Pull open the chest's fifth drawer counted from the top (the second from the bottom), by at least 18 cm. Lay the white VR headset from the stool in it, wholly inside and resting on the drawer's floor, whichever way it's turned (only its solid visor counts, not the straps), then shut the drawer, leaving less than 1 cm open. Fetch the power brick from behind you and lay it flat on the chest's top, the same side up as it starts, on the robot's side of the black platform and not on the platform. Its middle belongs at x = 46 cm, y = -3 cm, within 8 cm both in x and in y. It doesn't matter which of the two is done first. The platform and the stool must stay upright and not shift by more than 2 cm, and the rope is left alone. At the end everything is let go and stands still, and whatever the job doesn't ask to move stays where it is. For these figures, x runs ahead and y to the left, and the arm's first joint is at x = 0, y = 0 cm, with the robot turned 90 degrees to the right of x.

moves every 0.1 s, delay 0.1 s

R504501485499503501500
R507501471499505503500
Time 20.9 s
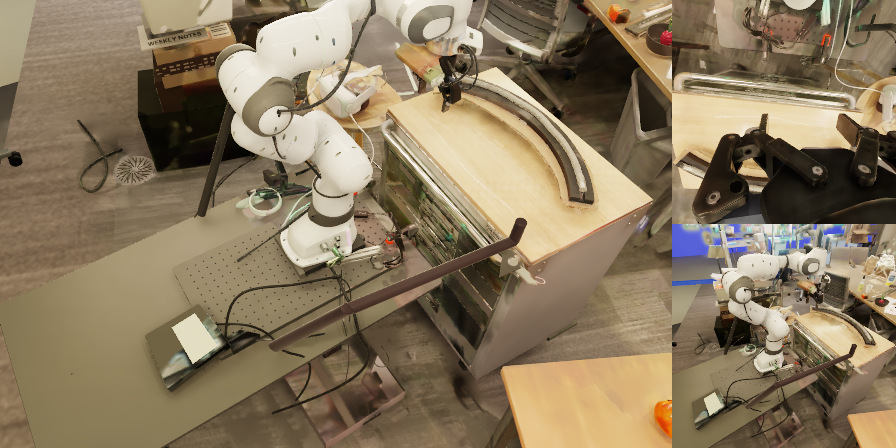C552 R562745540499600499443501582087e458687484

R511502457498508504500
R509502460498507504500
R508501457498506505500
R506500454497506505500
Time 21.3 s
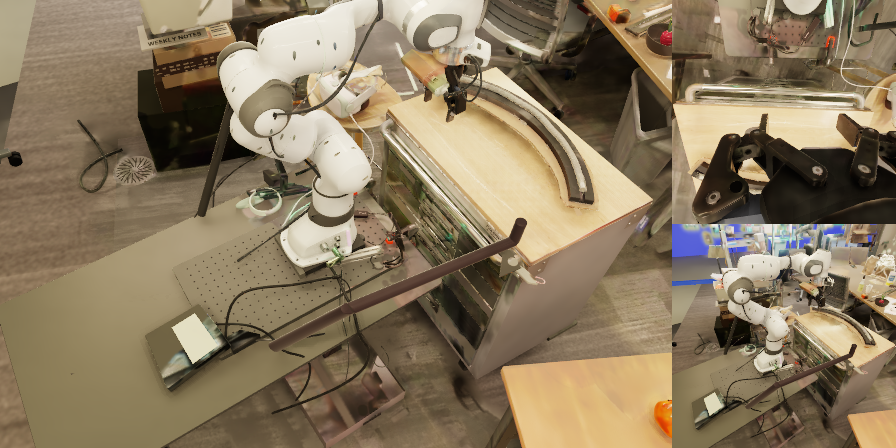C552 R564746532497600499449499586087e458687484

R506498449497507506500
R505497458498505505500
R504494457498505505500
R503493454498506505500
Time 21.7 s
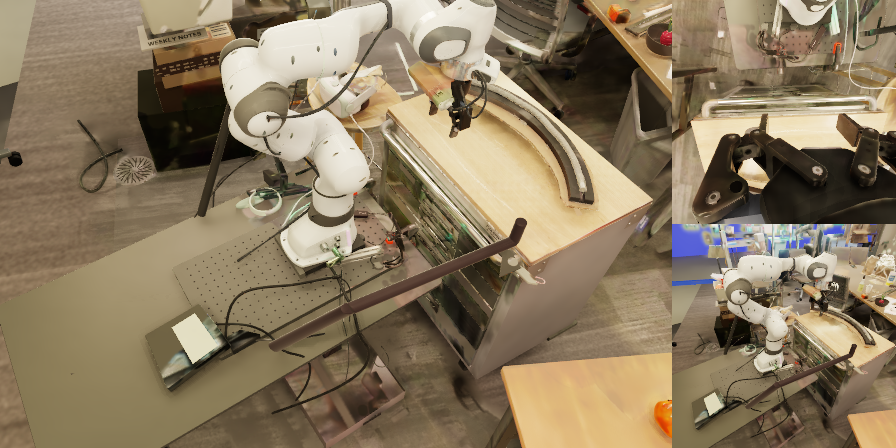C552 R566747520492600498455499589087e457686485

R503492449498507505500
R503493457498505504500
R500492456499505505500
R498492454499506505500
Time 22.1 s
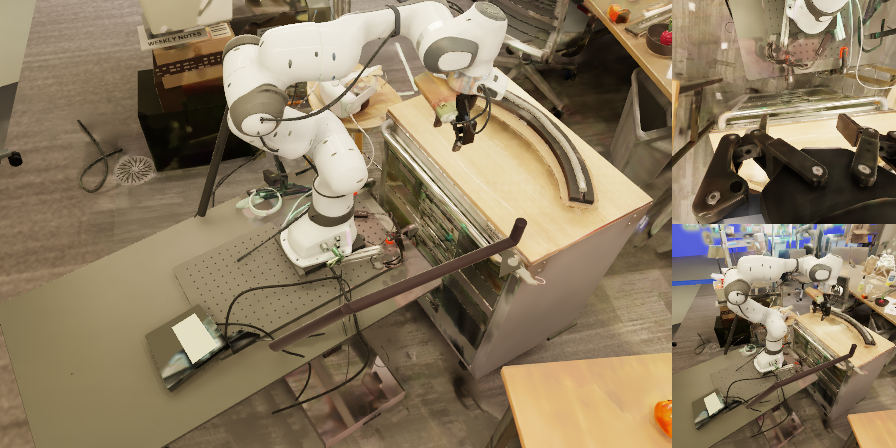C552 R566747507489599498462498592087e457686487

R497491449499507505500
R498491457499505504500
R496491456499505504500
R494490454499506505500
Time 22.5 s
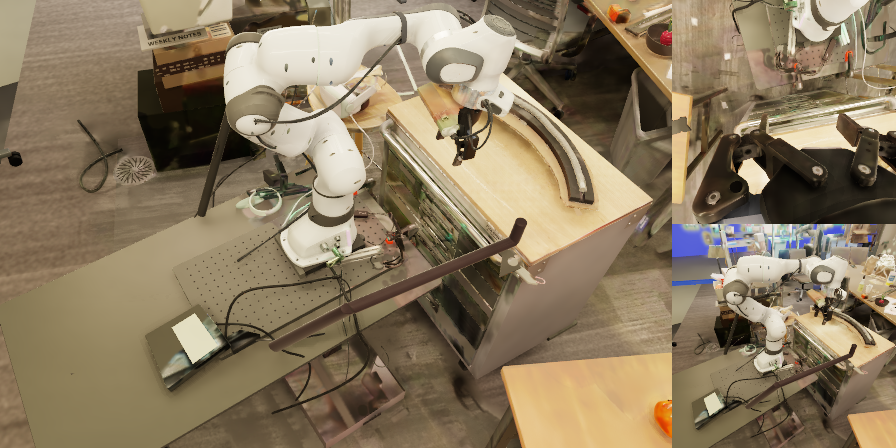C552 R565746494486599499469497595087e457686488

R492490449499507505500
R493491457499505504500
R493491457500505504500
R491492455500506504500
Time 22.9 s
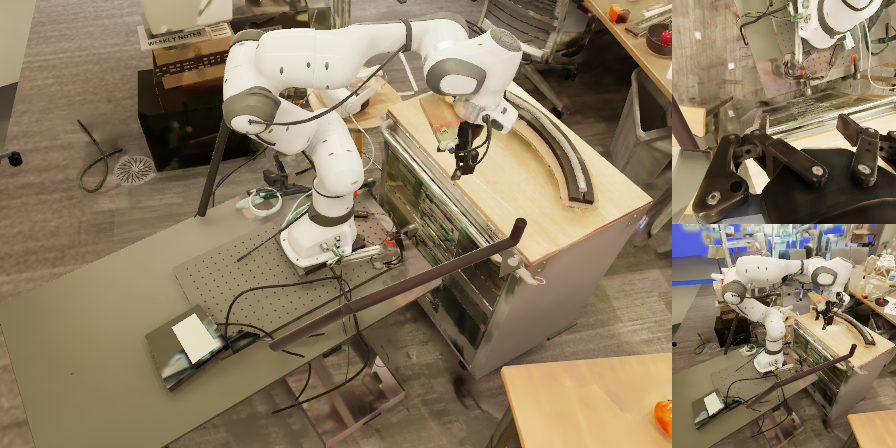C552 R563745484483599499476496597087e457686489

R490492450500507504500
R491492457500505504500
R490492457500505504500
R488492455500505503500
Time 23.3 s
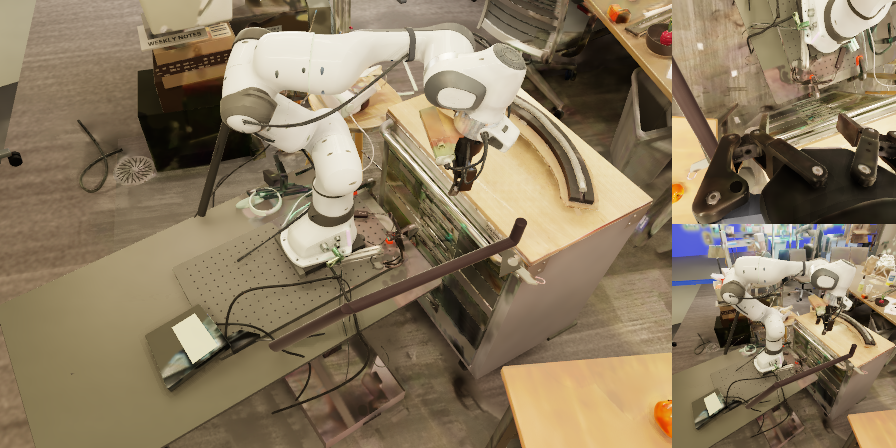C552 R561745472481598501483495598087e457685490

R486492450500506503500
R488492458500505503500
R485492458501505503500
R484491457500505503500
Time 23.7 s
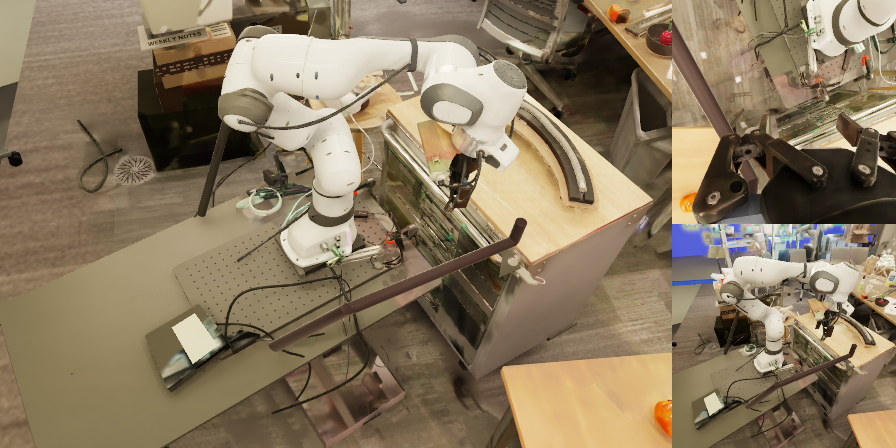C552 R557744460480598503489495599087e457685490

R481491452500506503500
R484492460501505503500
R481491460501505502500
R478491459501505502500
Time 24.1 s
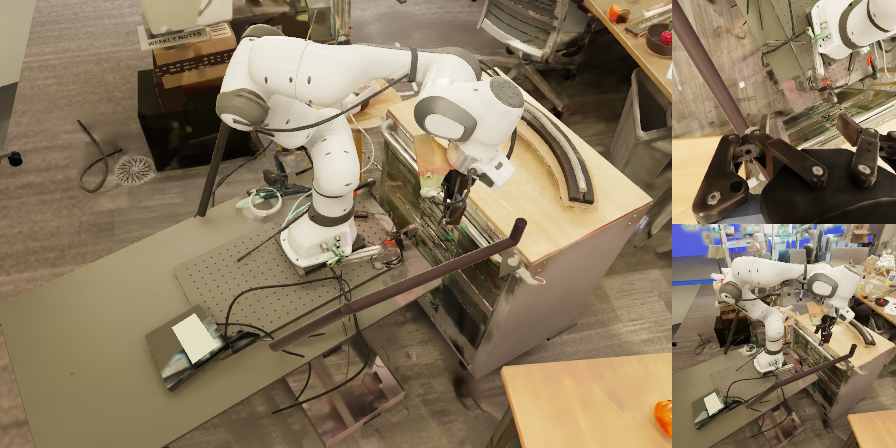C552 R553744449480598505496494600087e458685491

R475490455500506502500
R478491462500505502500
R476491462500505501500
R474491462500505501500
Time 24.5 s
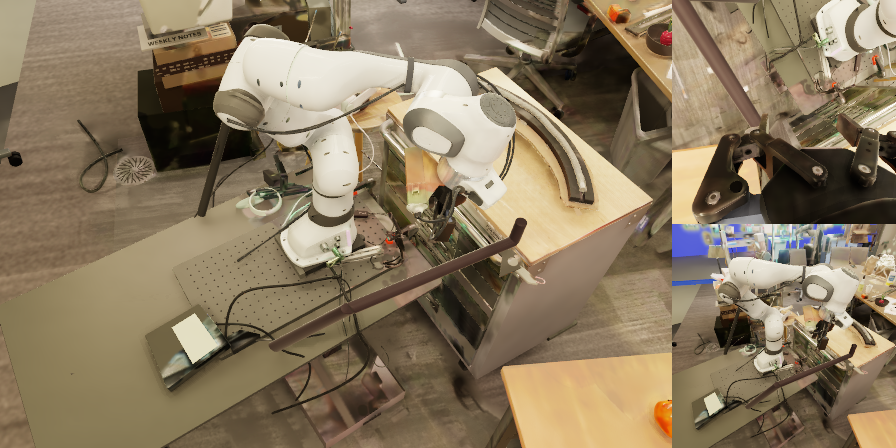C552 R547743439480598506502494600087e457685491

R470492458501506501500
R474492465501505501500
R471492466501505501500
R469492466500505501500
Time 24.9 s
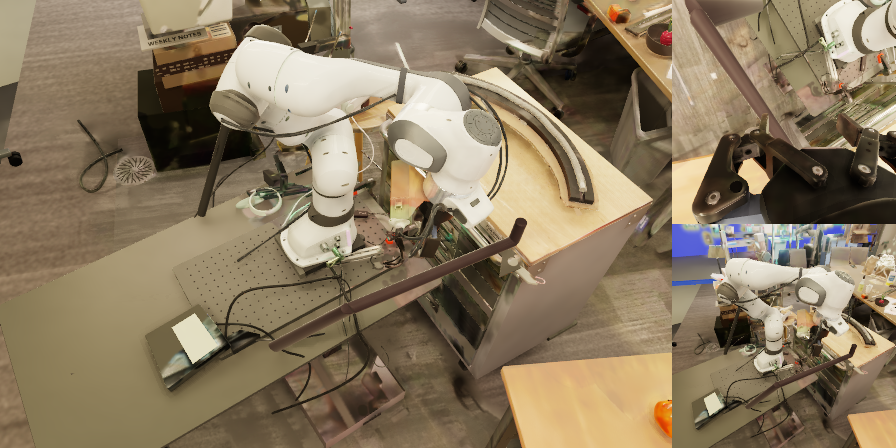C552 R540742429482598508509493599087e457685491

R465492463500506501500
R470493469500504501500
R467493470500505501500
R465492470500505501500
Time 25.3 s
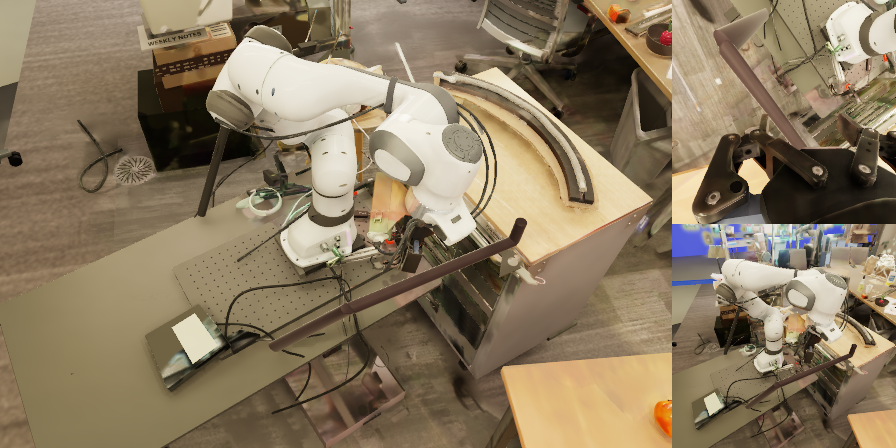C552 R532742420483598509515494599087e455686492

R460492468500506500500
R466492473500505500500
R463493474500505499500
R461493475499505499500
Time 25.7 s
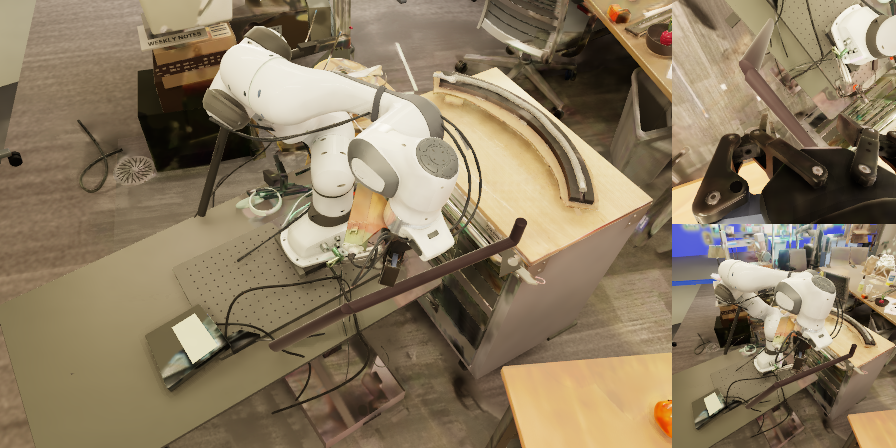C552 R522741413485598509522494597087e454686493

R457493474499506499500
R464493479500504499500
R462496481500505498500
R459500483500505498500
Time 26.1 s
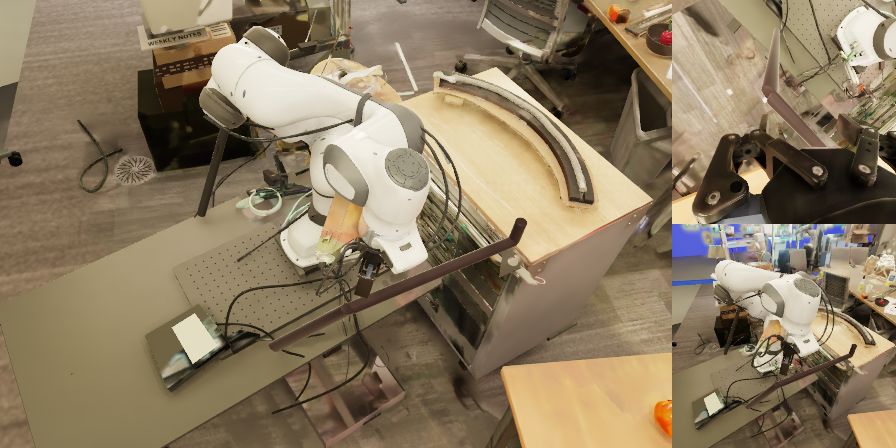C552 R512740406486599509528495596087e452687494

R453502482500506498500
R461502486500505498500
R461505488500505498500
R460508489499505498500
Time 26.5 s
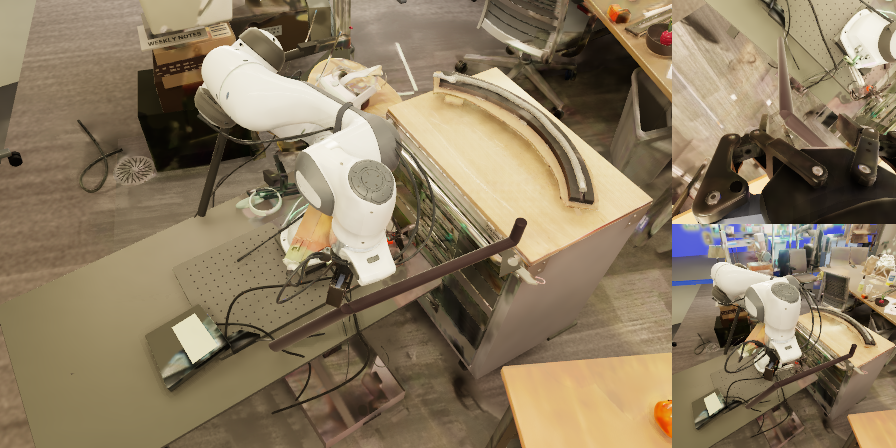C552 R500742402488599510535495594087e449689496

R456511488499506498500
R463510490499505497500
R464514491499505497500
R463518491498505497500
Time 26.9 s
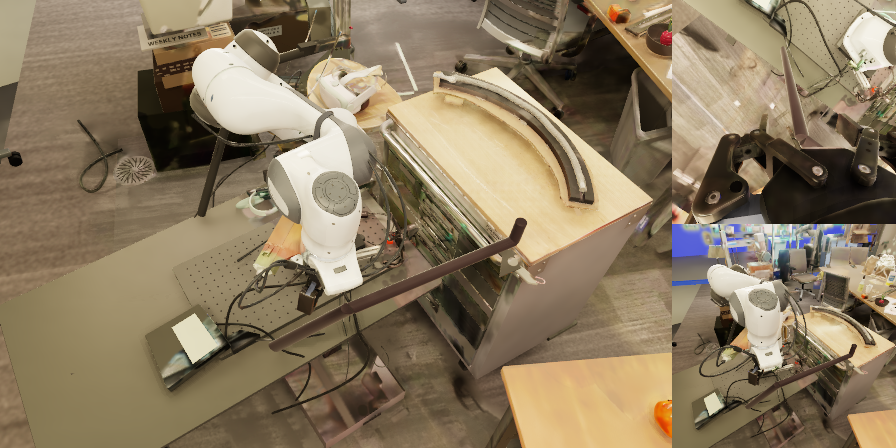C552 R489745400490599511542494591087e446691498

R460522491498506497500
R468519493498505497500
R467521494497505497500
R466523495496506497500
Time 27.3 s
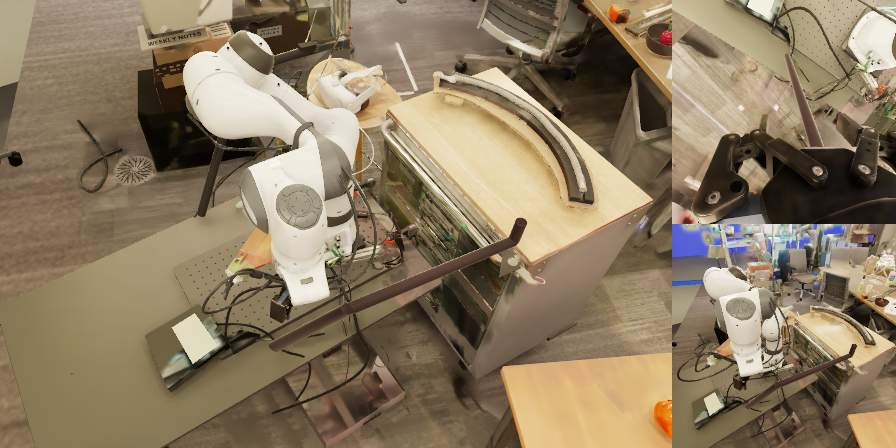C552 R478750399492599512548494587087e443694501

R462527495496507498500
R469523497497505498500
R469523499497506497500
R467522500496506498500
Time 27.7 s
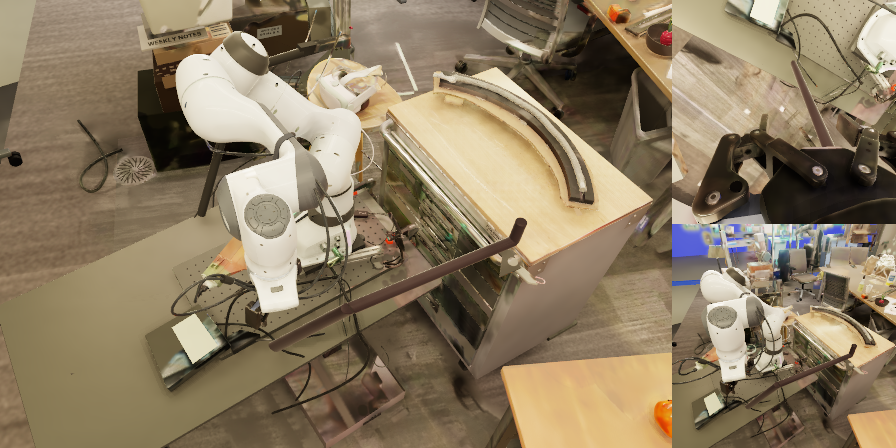C552 R467756398494599510554495584087e440696505

R462524500495507498500
R469521501496506498500
R468520503496507498500
R466520504495507498500
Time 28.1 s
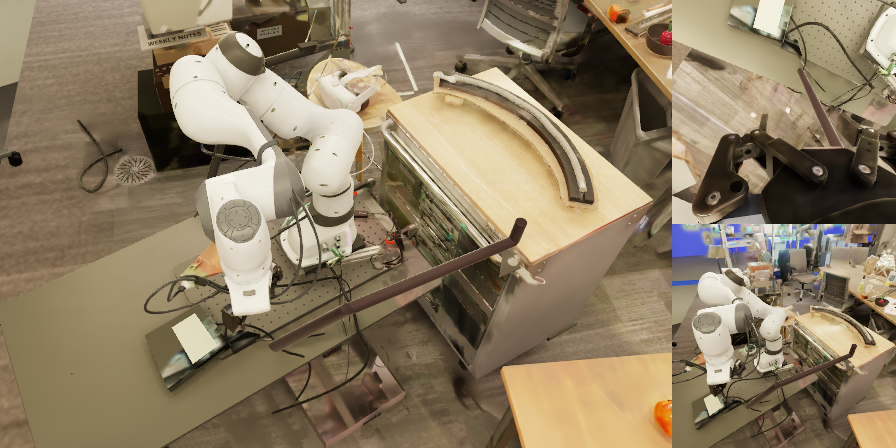C552 R457762399495599509560496580087e437699510

R462521505495508498500
R469518505495507498500
R468518507495507498500
R467518509495507499500
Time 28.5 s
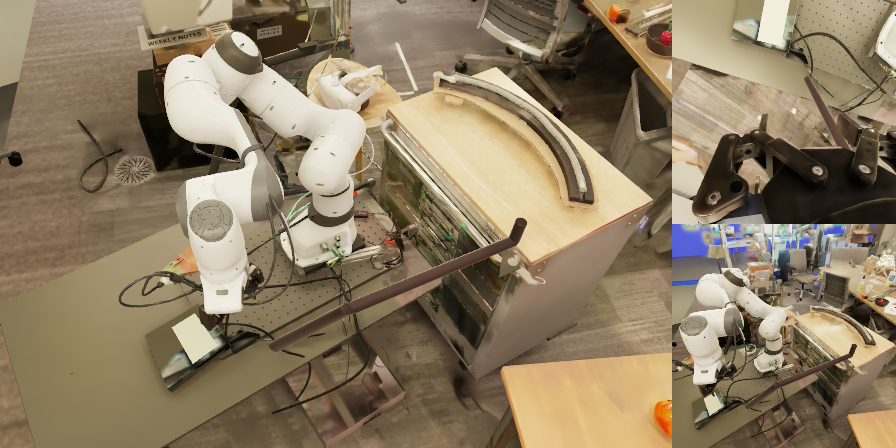C552 R446767402496600506566498575087e435702515

R462519511495507499500
R470516509495506499500
R470518510495506499500
R469519511495505499500
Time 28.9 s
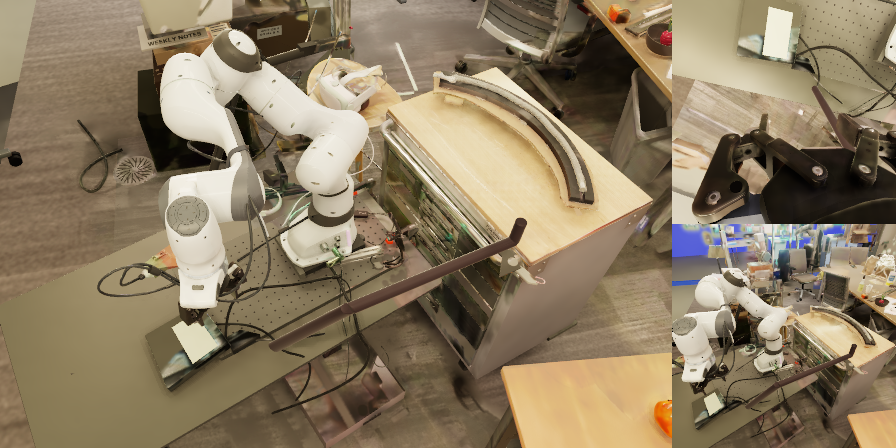C552 R435771406496600504572500570087e434704522

R465522514495505499500
R472519511496504499500
R473522512496503498500
R473525513496502498500
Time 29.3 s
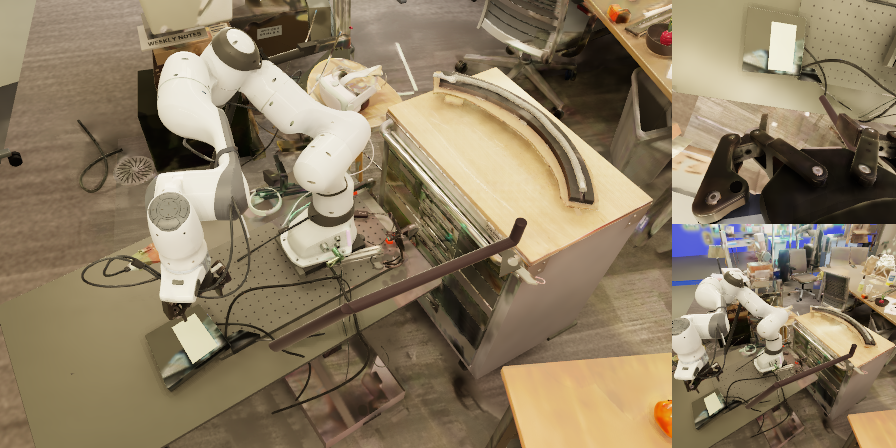C552 R426776411496600502576502565087e433707528

R470529515497501498500
R475525512497500498500
R477527512497500498500
R477530512497500498500
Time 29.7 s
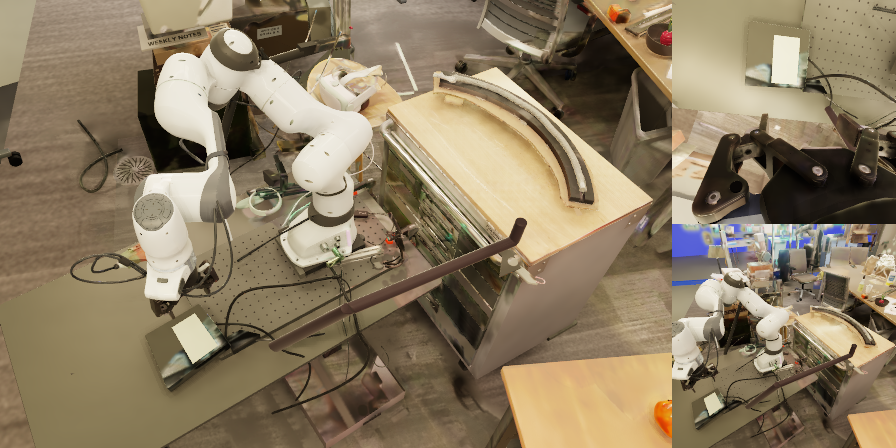C552 R417783416497600502578501562087e433711532

R475535514497500499500
R481529511497499499500
R482531511497499498500
R481533511497499498500
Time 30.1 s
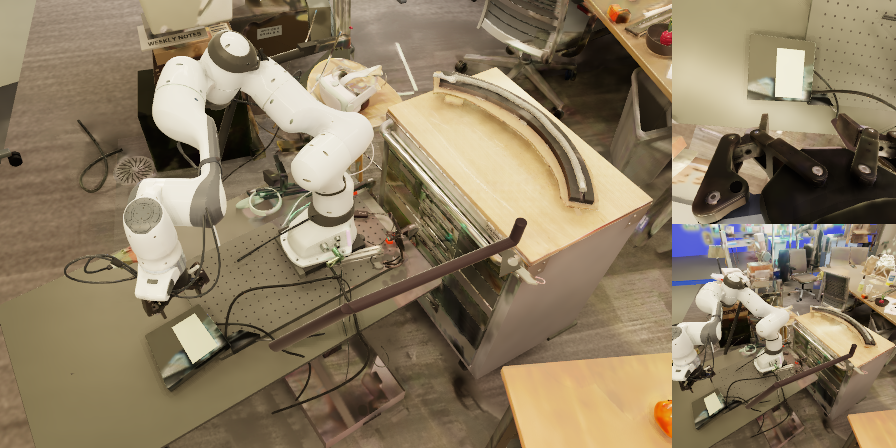C552 R410792421498600502580501561087e432714536

R479536512497499498500
R482532510497498498500
R486529509497498498500
R489525507497498499500
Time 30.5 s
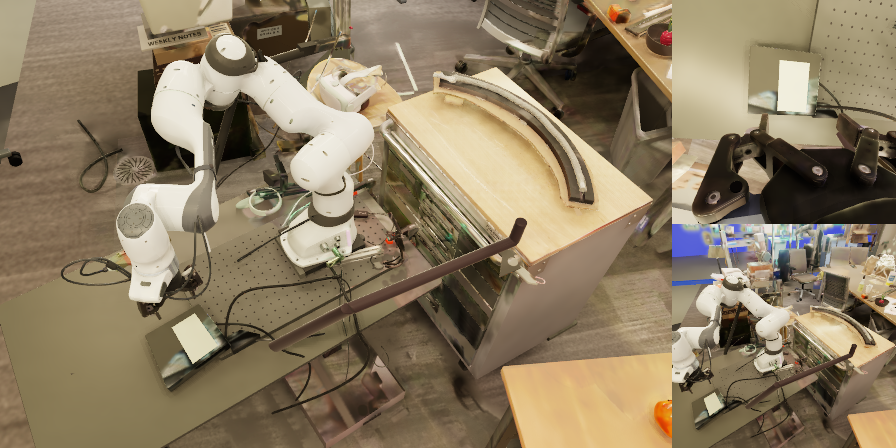C552 R404801425499600502580500560087e431717538

R491522506497498499500
R492520505497498499500
R493517504497498499500
R494514503497498499500
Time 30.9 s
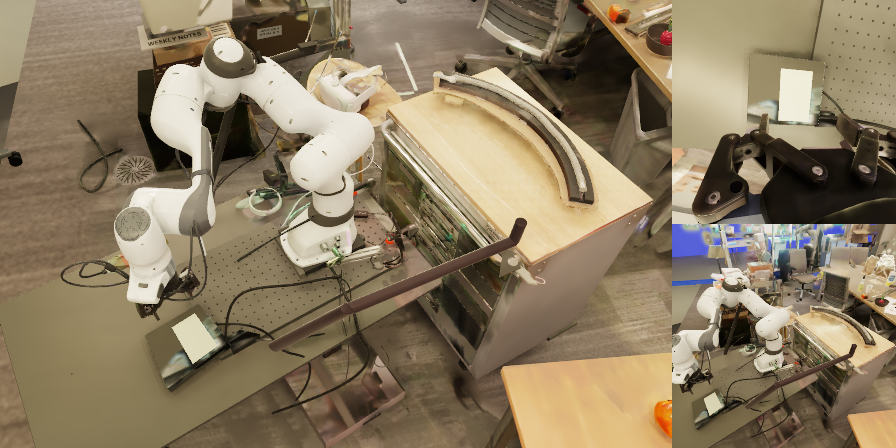C552 R401807428499600502580499560087e431720540

R495513502497498499500
R496512501497498499500
R496512501498498500500
R496511501498498500500
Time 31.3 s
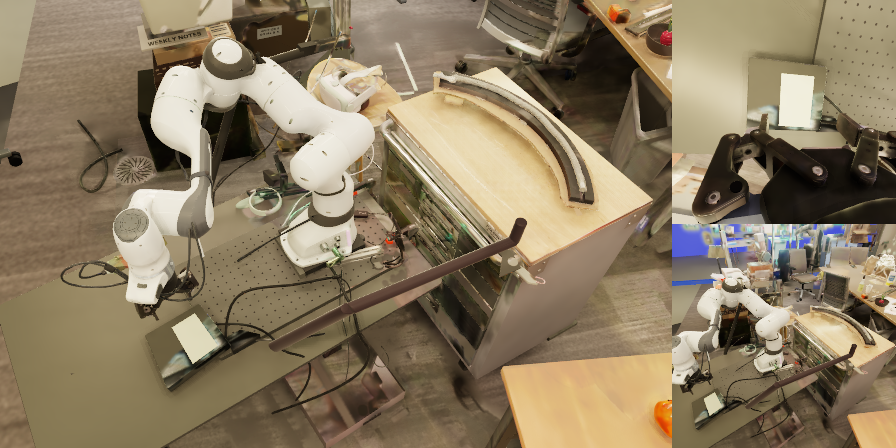C552 R400810430500600502580499560087e431721541

R497509500497498500500
R498507499497498499500
R499505498497498499500
R499505498497498499500
